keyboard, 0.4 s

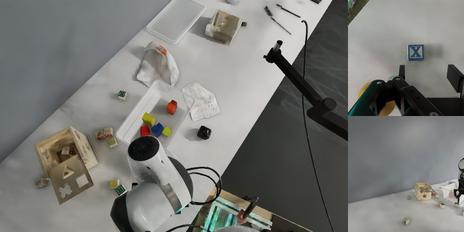R -63 757 11, 1 97 -26, -100 -2 -9, 62. Camera 845, 0 93 38, 100 0 0

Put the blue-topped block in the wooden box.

> a1 w1 x1
